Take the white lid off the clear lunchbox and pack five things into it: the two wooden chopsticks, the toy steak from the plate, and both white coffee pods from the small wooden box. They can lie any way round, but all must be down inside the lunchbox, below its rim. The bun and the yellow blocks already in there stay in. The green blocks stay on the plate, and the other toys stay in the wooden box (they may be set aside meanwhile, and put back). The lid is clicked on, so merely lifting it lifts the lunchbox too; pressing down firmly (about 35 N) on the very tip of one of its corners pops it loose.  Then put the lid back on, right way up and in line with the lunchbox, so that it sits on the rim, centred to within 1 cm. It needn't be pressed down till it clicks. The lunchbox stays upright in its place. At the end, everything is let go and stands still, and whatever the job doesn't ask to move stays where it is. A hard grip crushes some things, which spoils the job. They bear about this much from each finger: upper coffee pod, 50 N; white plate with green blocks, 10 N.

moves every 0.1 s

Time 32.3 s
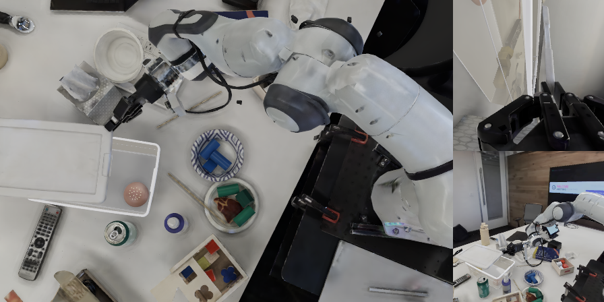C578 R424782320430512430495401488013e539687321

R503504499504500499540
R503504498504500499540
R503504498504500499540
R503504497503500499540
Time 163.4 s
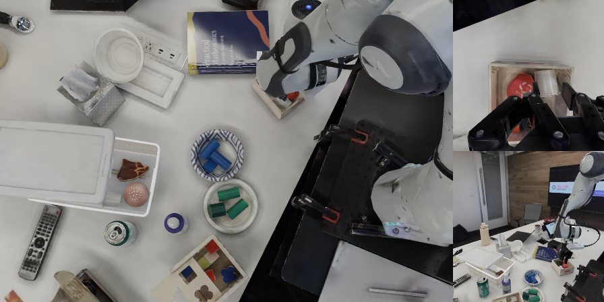C578 R544797349502598481425488434037e567631318

R495531496
R495530499
R494528502
R493523505503500502500
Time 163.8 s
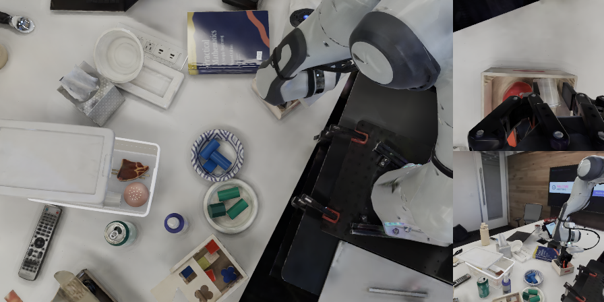C578 R544802347503598480426489434037e566634321

R493522505503500502500
R493522505
R494522504
R494520505
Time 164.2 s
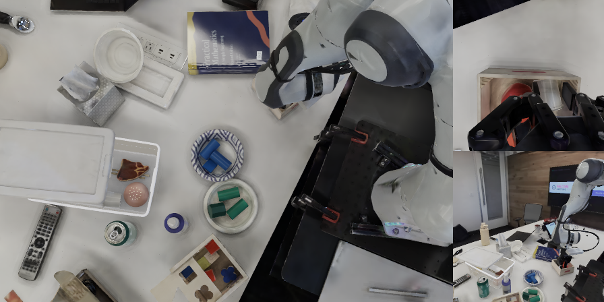C578 R544805346503598481426489434037e565637323

R494518505
R494515505
R496514507502500502508
R499514509502500502508
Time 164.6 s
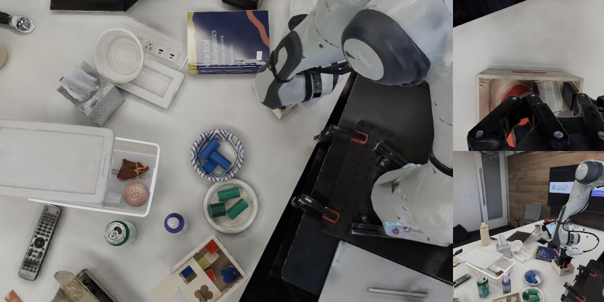C578 R544806347503598481426489434042e564638324

R500514509502500502506
R499513508
R497513506
R495512505
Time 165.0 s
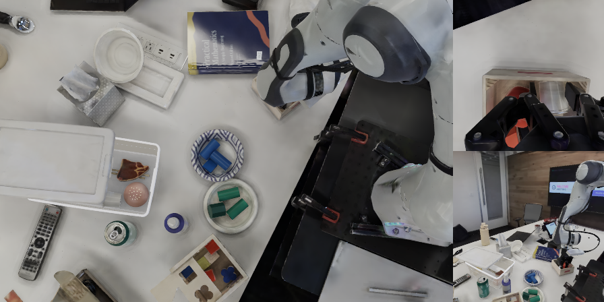C578 R546807348502598481425489434044e565638325

R494512505
R494512505
R495511504
R498509503
